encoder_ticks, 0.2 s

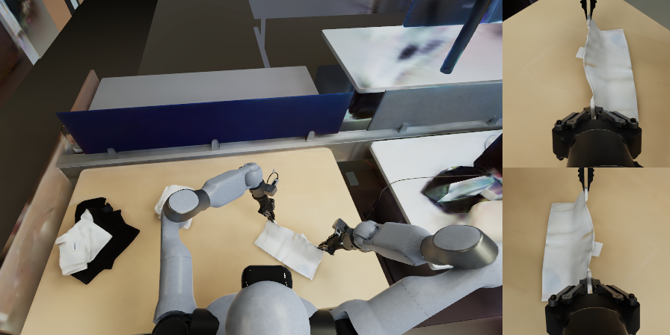R joints -95 -42 23 116 85 -6 -21, 388 -276 88, 25 36 -90, 82 -57 0, 9. L joints 148 79 -96 -57 -42 1 67, 519 -82 85, -24 -35 -90, -83 56 0, 9. Camera -89 29 1219, 64 -1 -77, 0 -100 0
968,1575,2314,3366,3010,1979,1809,9,3734,2952,958,1395,1575,2063,2811,9

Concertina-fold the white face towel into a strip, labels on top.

1044,1568,2272,3450,3020,1961,1840,0,3696,2877,958,1260,1576,2103,2785,0
